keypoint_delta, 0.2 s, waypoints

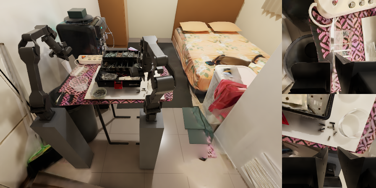R 33 502 632, -3 99 10, 97 0 24, 19. L -572 535 917, 32 94 13, 93 -28 -24, 1. Camera 628, 0 70 71, 100 0 0

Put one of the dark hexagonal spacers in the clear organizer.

R492531494503500515514498507 L500500500495502501504499499
